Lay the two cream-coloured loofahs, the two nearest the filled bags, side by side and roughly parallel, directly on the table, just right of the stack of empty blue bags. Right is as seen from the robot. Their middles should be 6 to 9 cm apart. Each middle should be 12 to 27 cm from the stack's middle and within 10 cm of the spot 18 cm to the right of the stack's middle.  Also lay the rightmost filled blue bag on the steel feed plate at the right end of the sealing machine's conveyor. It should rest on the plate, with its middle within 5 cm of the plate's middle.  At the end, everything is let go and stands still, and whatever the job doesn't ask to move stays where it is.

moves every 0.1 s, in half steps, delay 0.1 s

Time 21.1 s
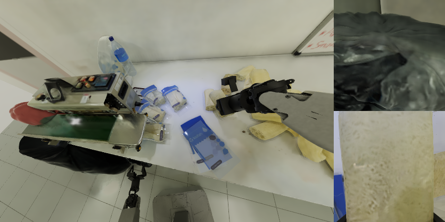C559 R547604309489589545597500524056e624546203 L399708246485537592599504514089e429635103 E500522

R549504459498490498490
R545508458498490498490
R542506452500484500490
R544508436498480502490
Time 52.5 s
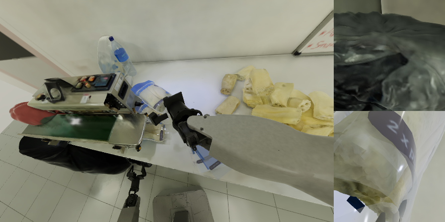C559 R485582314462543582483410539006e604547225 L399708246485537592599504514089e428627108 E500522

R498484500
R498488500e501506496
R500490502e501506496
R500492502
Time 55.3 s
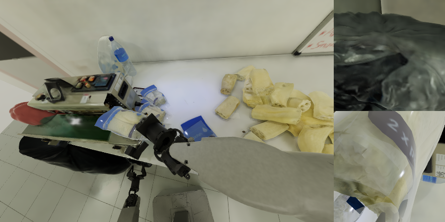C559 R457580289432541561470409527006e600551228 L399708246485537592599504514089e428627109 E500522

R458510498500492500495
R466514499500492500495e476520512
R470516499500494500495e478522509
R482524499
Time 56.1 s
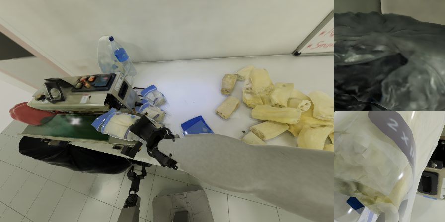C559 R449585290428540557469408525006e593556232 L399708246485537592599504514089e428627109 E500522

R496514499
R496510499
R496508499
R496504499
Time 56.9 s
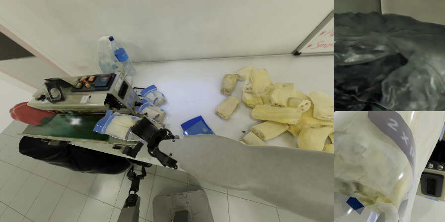C559 R448588290428540557469408525006e592557231 L399708246485537592599504514089e428627109 E500522

hold
hold
hold
hold
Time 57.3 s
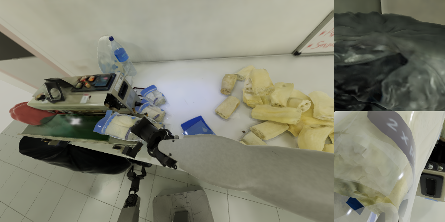C559 R448588290428540557469408524006e592557232 L399708246485537592599504514089e428627109 E500522

hold
hold
R500500500498500500535
R500500500498500500535
R502498500500500498527
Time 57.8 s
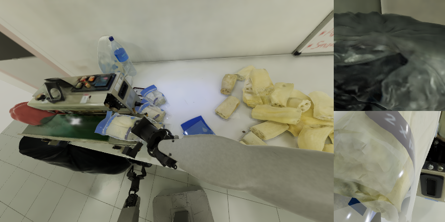C559 R448588290428540556469408525022e592557232 L399708246485537592599504514089e428627109 E500522

R500494500500500500507
R500494500
R500494502
R500494502
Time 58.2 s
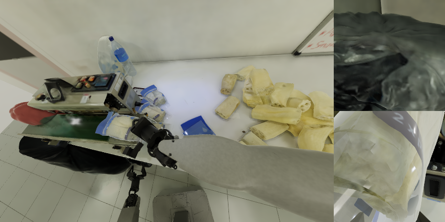C559 R448589289428541556468409525038e592557231 L399708246485537592599504514089e428627109 E500522

R504494499
R507496497
R519496493
R528496486
R550490479
R563486473
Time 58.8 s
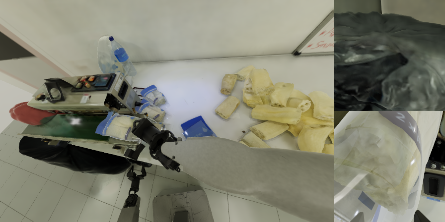C559 R451588287428541556468409525038e595556230 L399708246485537592599504514089e428627108 E500522

R565482472
R558482479
R545484483e540492462
R532486487e529496470
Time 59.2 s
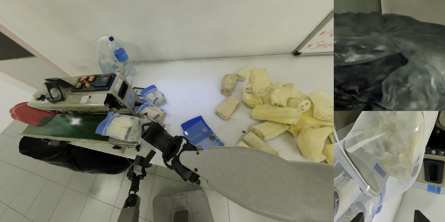C559 R461585282428541556468409525038e605553223 L399708246485537592599504514089e428627108 E500522

R526490488
R524492488
R522490491
R517492493
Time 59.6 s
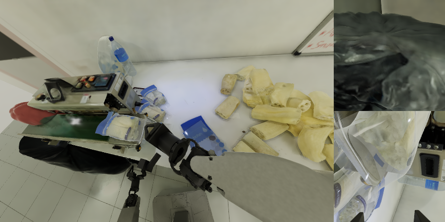C559 R466583280428540556468408525038e609552219 L399708246485537592599504514089e428627108 E500522

R515492494
R513492494
R515490496
R515490496
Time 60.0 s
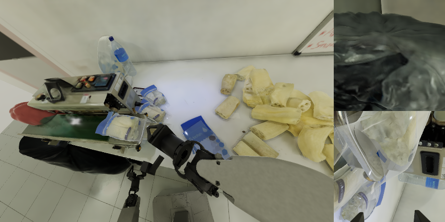C559 R468583278428541556468409525038e611551216 L399708246485537592599504514089e428627108 E500522

R510492498
R504494499
R502494502
R500494500
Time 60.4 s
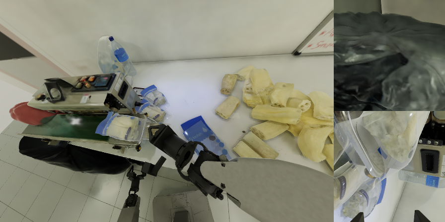C559 R470582278428541556468409525038e612551215 L399708246485537592599504514089e428627108 E500522

R502494500
R502496500
hold
hold
hold
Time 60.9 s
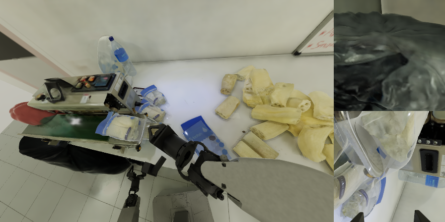C559 R470582278428541556468409525038e613550215 L399708246485537592599504514089e428627108 E500522

hold
hold
hold
hold
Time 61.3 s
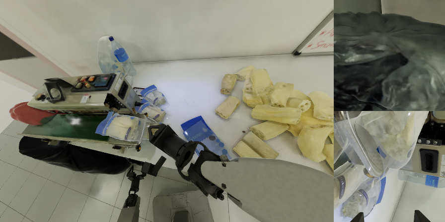C559 R470582278428541556468409525038e613550215 L399708246485537592599504514089e428627108 E500522

hold
hold
hold
hold
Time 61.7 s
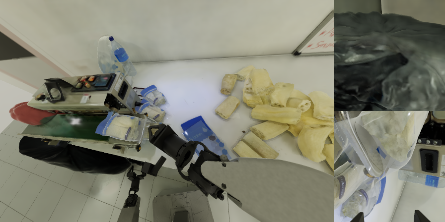C559 R470582278428541556468409525038e613550215 L399708246485537592599504514089e428627108 E500522

done
